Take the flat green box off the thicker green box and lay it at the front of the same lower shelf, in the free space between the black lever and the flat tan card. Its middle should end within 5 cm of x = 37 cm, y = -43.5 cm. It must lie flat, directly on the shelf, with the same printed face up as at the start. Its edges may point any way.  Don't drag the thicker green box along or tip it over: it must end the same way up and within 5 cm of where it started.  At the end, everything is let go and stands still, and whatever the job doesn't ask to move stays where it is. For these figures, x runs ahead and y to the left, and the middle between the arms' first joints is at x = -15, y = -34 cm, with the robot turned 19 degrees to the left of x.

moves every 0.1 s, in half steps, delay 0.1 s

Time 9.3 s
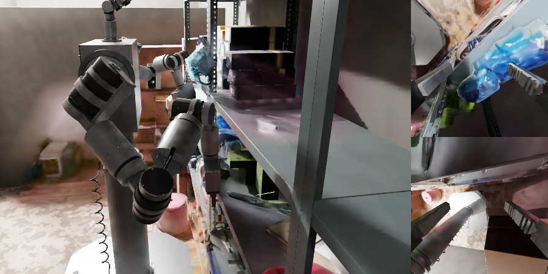C520 R505632483507596529504528404078e470588413 L480624683531595506550479584078e424568730

R520522620546518490500
R518522622546518490500
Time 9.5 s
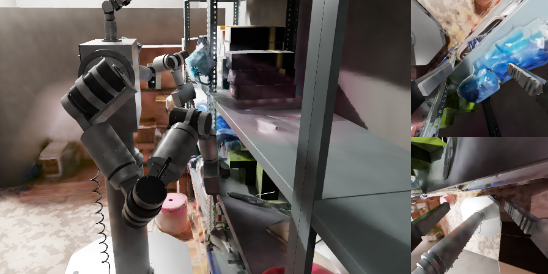C520 R507635495513589543499544410078e465594415 L480624683531595506550479584078e424568730

R518524622546518490500e430574551
R520522622546518488500e423574560
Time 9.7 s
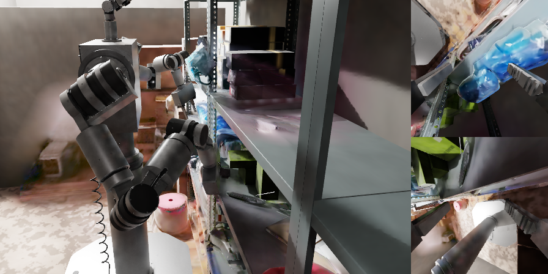C520 R510638508520580556496558419078e459601419 L480624683531595506550479584078e424568730

R518520622548520488500
R518520622548520490500
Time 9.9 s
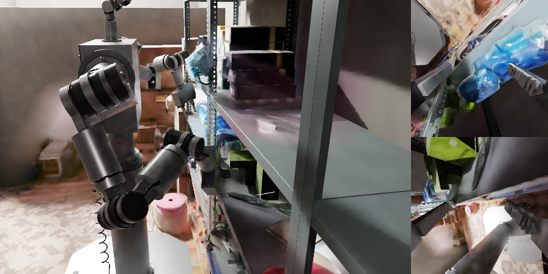C520 R512640520528569567493571430078e451608425 L480624683531595506550479584078e424568730

R518520622546520490500
R518518620546518490500
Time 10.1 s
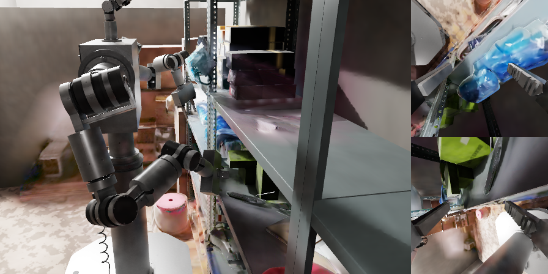C520 R515643533535556575491582443078e443614433 L480624683531595506550479584078e424568730

R520518620548518490500
R519514612544518490500
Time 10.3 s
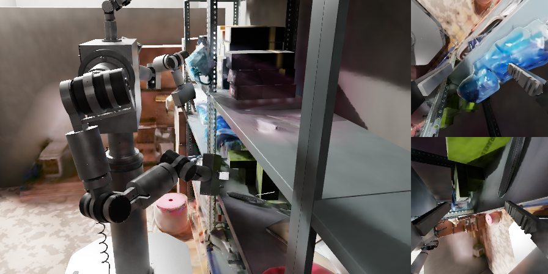C520 R517646545543541581492590458078e437617442 L480624683531595506550479584078e424568730

R516512601540518491500
R515508585535514493500
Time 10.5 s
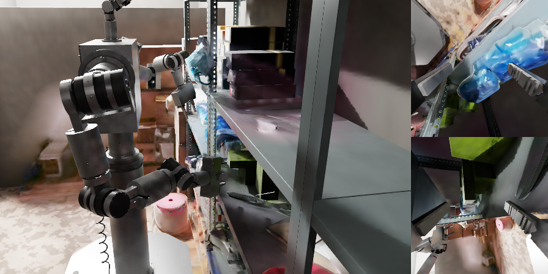C520 R519649556549527583493596473078e436619451 L480624683531595506550479584078e424568730

R514504571529512494500
R513500550521510495500
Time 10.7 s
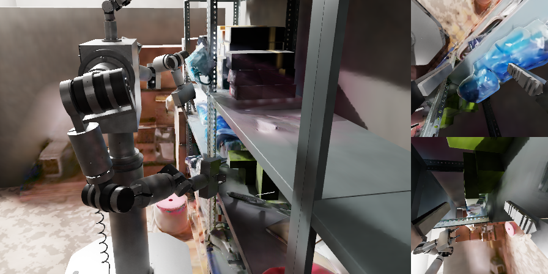C520 R519651564554517583494599484078e438619457 L480624683531595506550479584078e424568730

R509496538515506496500
R505496519508504497500
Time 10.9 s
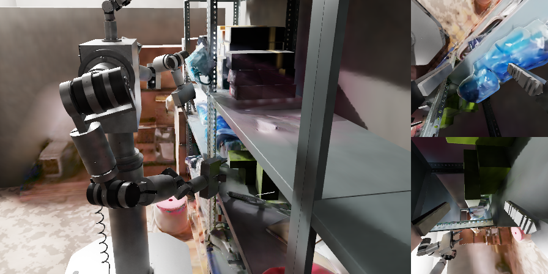C520 R521652569556511582495599491078e441619461 L480624683531595506550479584078e424568730

R501494506
R500494502
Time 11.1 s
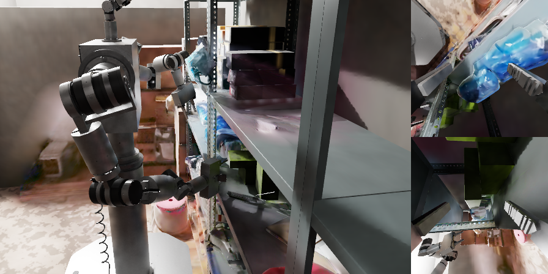C520 R521652570557509581496600493078e442618463 L480624683531595506550479584078e424568730

R502494502
R502496502
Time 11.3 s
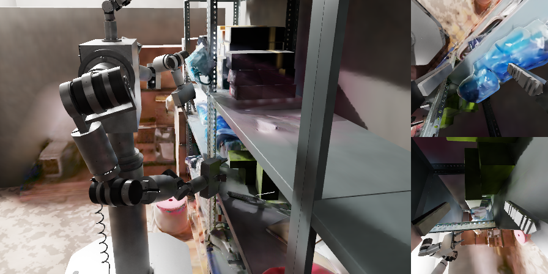C520 R521651570557508581496600493078e442618463 L480624683531595506550479584078e424568730

R502496502
hold
hold
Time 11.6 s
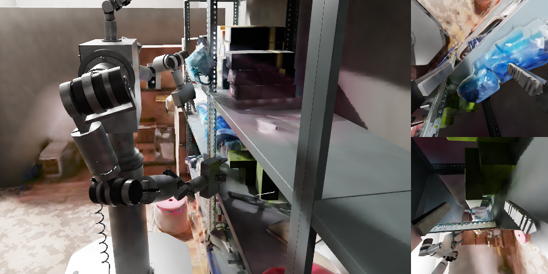C520 R521651571558508581496600493078e442618464 L480624683531595506550479584078e424568730

R512496516
R524494532
R532492545
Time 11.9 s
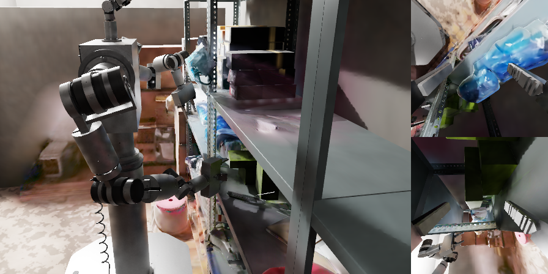C520 R523651573558508581496600493078e444618466 L480624683531595506550479584078e424568730

R537492552
R536492549500500500494
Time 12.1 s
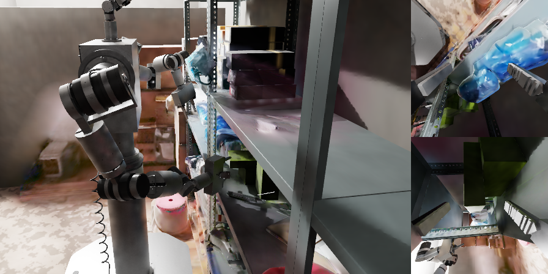C520 R526651577558508581495600493078e448616471 L480624683531595506550479584078e424568730

R530494543500498500494
R520498529500498498488
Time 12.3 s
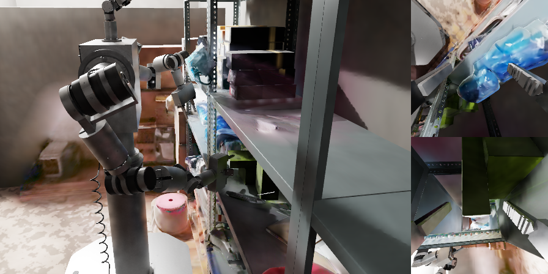C520 R530651582558509581495600493073e452614477 L480624683531595506550479584078e424568730

R513498520500500498488
R507498511500500500488
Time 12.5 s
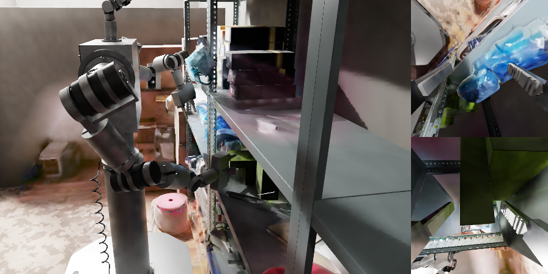C520 R532651585557508582495600493064e454612480 L480624683531595506550479584078e424568730

R501498504500500500488
R502500500500500500488
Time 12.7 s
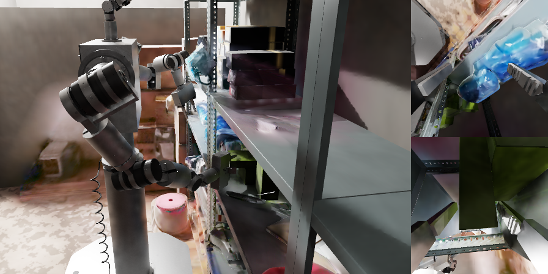C520 R532650586557508582495600493055e455611482 L480624683531595506550479584078e424568730

R500500500500500500488
R500500500500500500488
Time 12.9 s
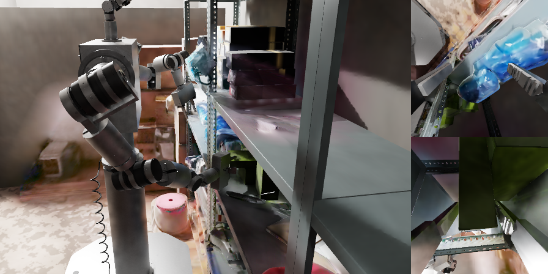C520 R532650586557508582495600493045e455611482 L480624683531595506550479584078e424568730

R500500500500500500488
R500498500500500500488
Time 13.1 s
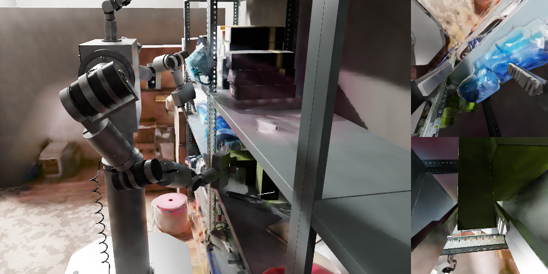C520 R532650586557508582496600493037e455611482 L480624683531595506550479584078e424568730

R500500500500500500488
R500500500500500500488
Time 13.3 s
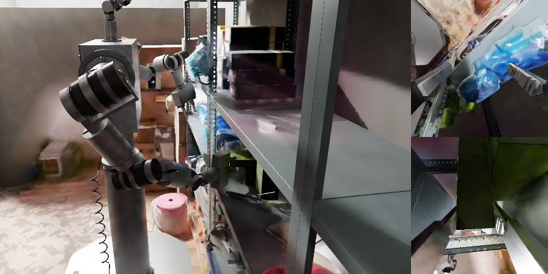C520 R532650586557508582496600493035e455611482 L480624683531595506550479584078e424568730

R500500500500500500494
R500500500500500500494
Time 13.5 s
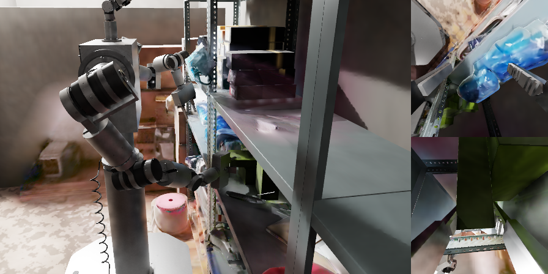C520 R532650586557508582496600493035e455611482 L480624683531595506550479584078e424568730

R500498502500500500494
R500500500500500500504
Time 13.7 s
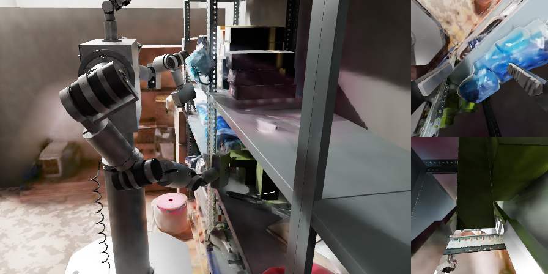C520 R532650586557508582496600493035e455611482 L480624683531595506550479584078e424568730

hold
hold
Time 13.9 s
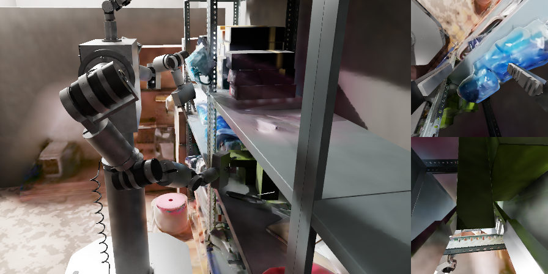C520 R532650586557508582496600493035e455611482 L480624683531595506550479584078e424568730

R500490500502500498500
R500480500507500495500
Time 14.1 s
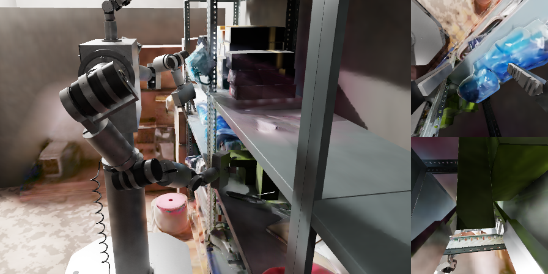C520 R532649586557508582496600494035e455611482 L480624683531595506550479584078e424568730

R488474498507500495500
R476466495507500493500
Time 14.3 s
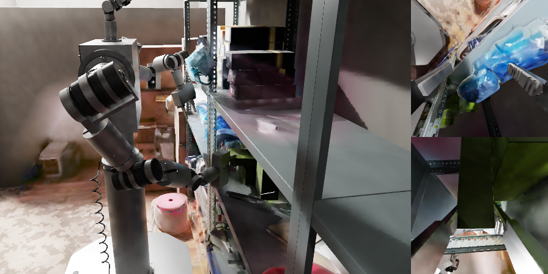C520 R532647586557504582497600496034e455611481 L480624683531595506550479584078e424568730

R458476486506502497500
R438492479502504500500
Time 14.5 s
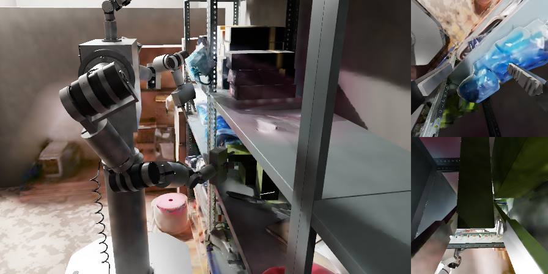C520 R529643586557501582500600499034e451613479 L480624683531595506550479584078e424568730

R426504464500506500500
R422510451500510500500e414524450
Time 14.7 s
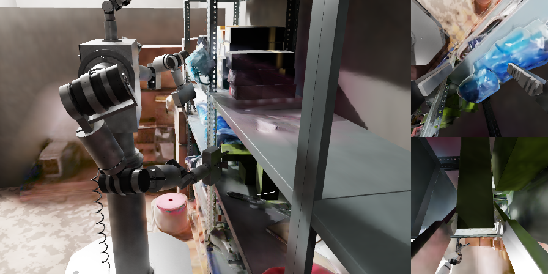C520 R521642584558500581500600500034e444616474 L480624683531595506550479584078e424568730

R439520429500514502500e419518444
R456524411501518504500
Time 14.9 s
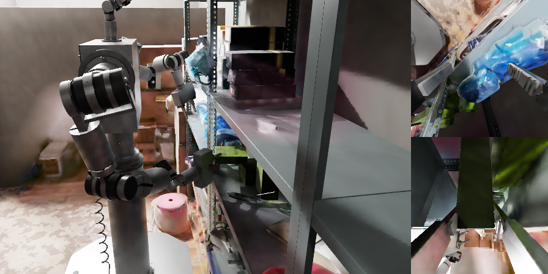C520 R514643578562500579501600499034e435619469 L480624683531595506550479584078e424568730

R479526400500522500500
R494524398500522500500
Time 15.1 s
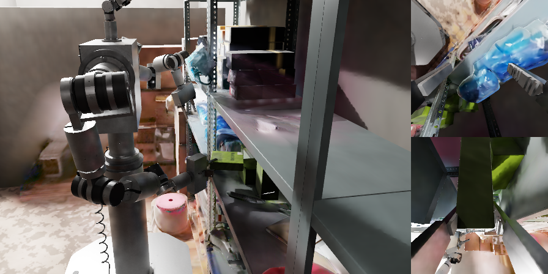C520 R510646568567500574499600500034e427619464 L480624683531595506550479584078e424568730

R506522398498522500500
R510520396498522500500
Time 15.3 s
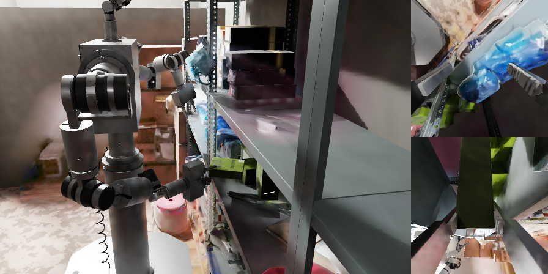C520 R510648557573501568499600500034e421619459 L480624683531595506550479584078e424568730

R514516397500522500500
R514516397500522500500
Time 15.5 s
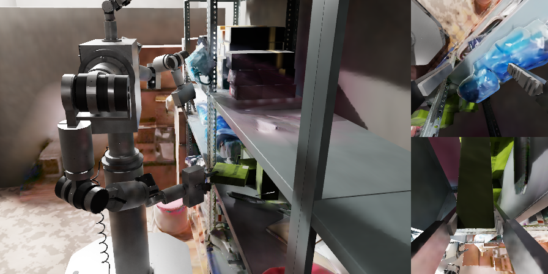C520 R512650546579500562500600500034e418619455 L480624683531595506550479584078e424568730

R516516401500520500500
R515516405500518500500
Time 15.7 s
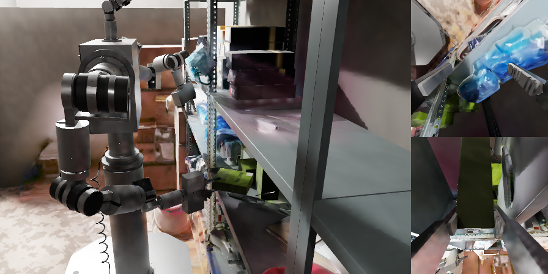C520 R513651536583500555500600500034e415618452 L480624683531595506550479584078e424568730

R514516413498516500500
R513520421498516500500
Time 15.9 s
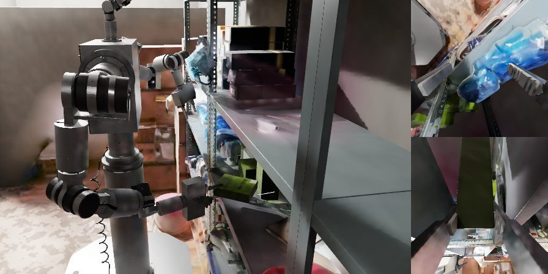C520 R515653526587501550499600500034e414618449 L480624683531595506550479584078e424568730

R511528437500512500500
R509534449500510498500
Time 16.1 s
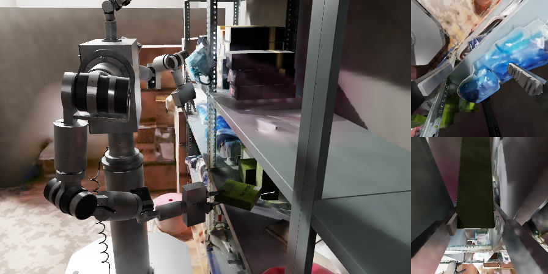C520 R516656518589501545499600500034e413617447 L480624683531595506550479584078e424568730

R507538467498506498500
R504538482
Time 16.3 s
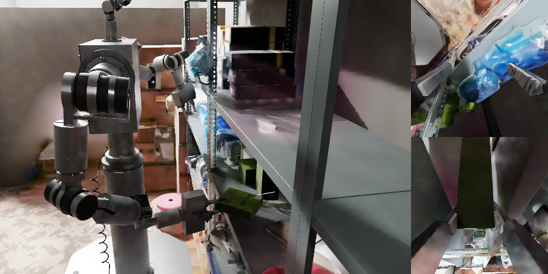C520 R516661512591501542499600500034e415618446 L480624683531595506550479584078e424568730

R503534490
R501528496500502500500
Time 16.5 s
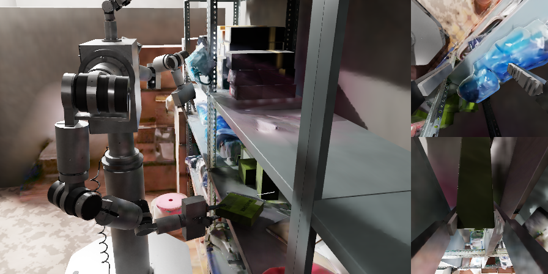C520 R517665510591502542499600499034e417618447 L480624683531595506550479584078e424568730

R500518500
R500510502
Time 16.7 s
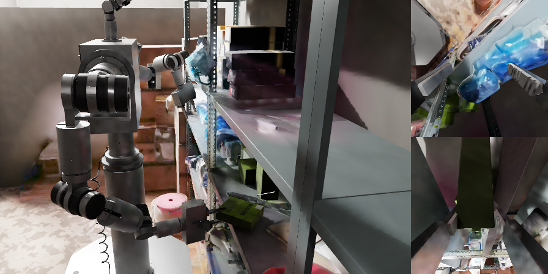C520 R517668510591502541498600499034e419619448 L480624683531595506550479584078e424568730

R502504500
hold
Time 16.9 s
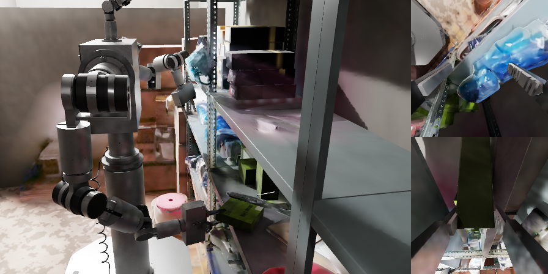C520 R517669510591502541499600499034e419619449 L480624683531595506550479584078e424568730

hold
hold
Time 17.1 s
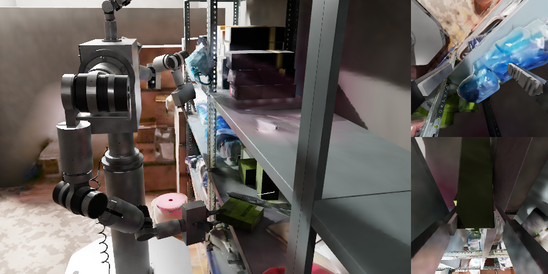C520 R517669510591502541499600499034e419619449 L480624683531595506550479584078e424568730

hold
R500500500500500498514
R500500500500500498514
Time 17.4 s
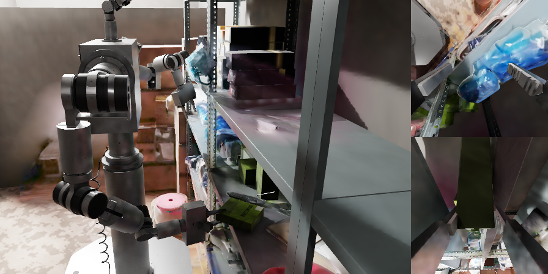C520 R517669510591501541499600499038e420619449 L480624683531595506550479584078e424568730

R500500500500500500505
hold
